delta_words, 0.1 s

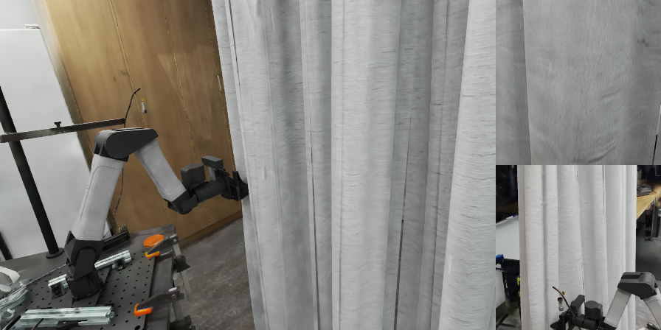R -67 380 890, 79 2 62, 62 0 -79, 65. Camera 470, -5 32 95, 99 15 0

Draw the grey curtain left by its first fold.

R right 29 up 3 near 37 ccw 2 close 39
